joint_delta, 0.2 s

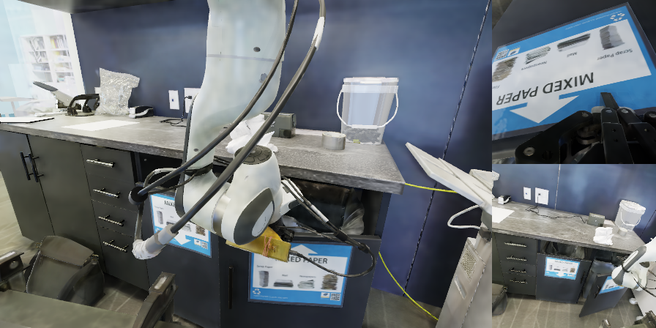R joints -23 67 4 -111 -1 206 -10, 586 -185 -200, 45 -10 -89, 20 98 -1, 0. Camera 14 -229 226, 93 20 -32, 22 -98 2

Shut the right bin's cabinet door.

R575579480651597502536501
